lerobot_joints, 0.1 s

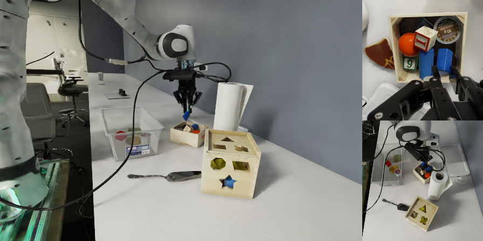R joints 3 12 5 -111 -6 127 -23, 612 79 135, 7 -4 -100, -58 81 -7, 21. Camera 217 -640 351, 43 85 -31, 90 -44 4
{"j1.pos": 3.3, "j2.pos": 11.7, "j3.pos": 5.4, "j4.pos": -111.0, "j5.pos": -6.0, "j6.pos": 126.7, "j7.pos": -22.9, "grip.pos": 23}

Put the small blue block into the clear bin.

{"j1.pos": 3.3, "j2.pos": 9.8, "j3.pos": 5.6, "j4.pos": -112.0, "j5.pos": -5.8, "j6.pos": 125.9, "j7.pos": -22.9, "grip.pos": 1}
